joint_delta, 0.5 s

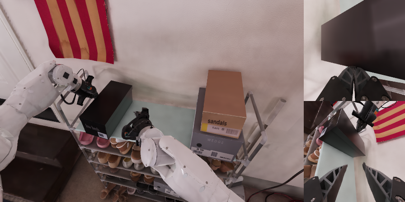R joints -32 -74 22 -99 -16 37 27, 509 182 336, 65 66 -39, 52 0 86, 42. L joints 8 -30 -18 -56 1 -7 -65, 596 445 297, 51 -15 -85, -86 -2 -51, 0. Camera 102 -42 859, 69 26 -68, 36 -93 0

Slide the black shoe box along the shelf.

R500500500500500500500499 L513502502392496597511500
